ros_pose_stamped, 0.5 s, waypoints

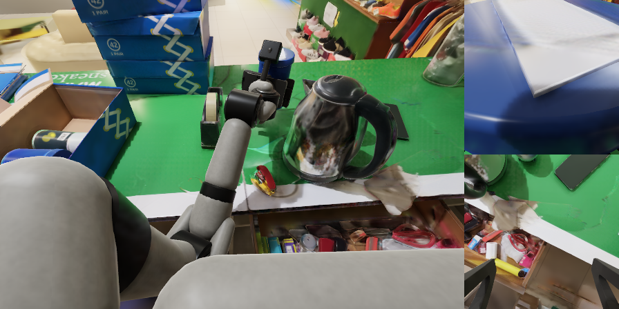R 334 -431 289, 36 20 -91, 51 -86 1, 88. L 625 -61 113, 86 -41 -31, -43 -90 0, 81. Base. Camera 63 63 446, 67 -2 -74, -3 -100 0
right_pose: {position: {x: 0.3341, y: -0.4307, z: 0.2891}, orientation: {x: -0.943, y: -0.257, z: -0.203, w: 0.051}}
right_gripper: {position: 0.0883}
left_pose: {position: {x: 0.6250, y: -0.0613, z: 0.1128}, orientation: {x: 0.789, y: -0.179, z: 0.574, w: 0.130}}
left_gripper: {position: 0.0810}
base: {forward: 0.0000, left: 0.0000, turn_left: 0.000}

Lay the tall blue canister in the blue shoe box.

right_pose: {position: {x: 0.3342, y: -0.4308, z: 0.2891}, orientation: {x: -0.943, y: -0.257, z: -0.203, w: 0.051}}
right_gripper: {position: 0.0900}
left_pose: {position: {x: 0.6062, y: -0.0438, z: 0.2173}, orientation: {x: 0.786, y: -0.225, z: 0.555, w: 0.156}}
left_gripper: {position: 0.0750}
